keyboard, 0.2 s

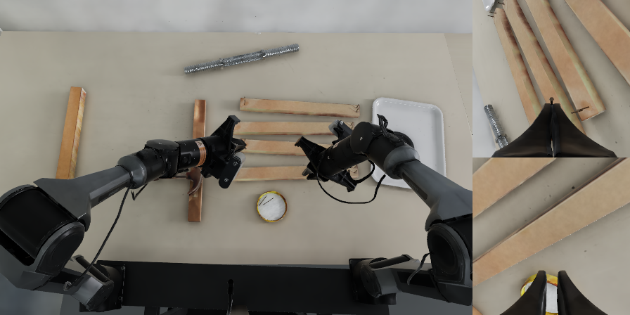R 179 766 241, -33 94 1, 76 27 -59, 9. L 9 729 299, 66 65 38, -42 74 -53, 0. Camera 851, 0 94 34, 100 0 0

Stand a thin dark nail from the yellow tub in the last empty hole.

R> a10 f4 s5 k3 e2 j1 x1 L> a9 f4 w12 k6 q4 l4 x1
